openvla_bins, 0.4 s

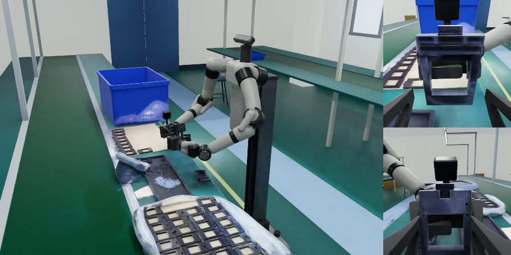R -93 21 1855, 36 5 -93, -92 15 -35, 51. L -87 53 1849, -37 -32 87, 93 -13 35, 79. Camera 842, 0 -94 -34

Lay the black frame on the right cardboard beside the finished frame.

101 119 176 178 172 124 31 138 136 108 128 128 128 228
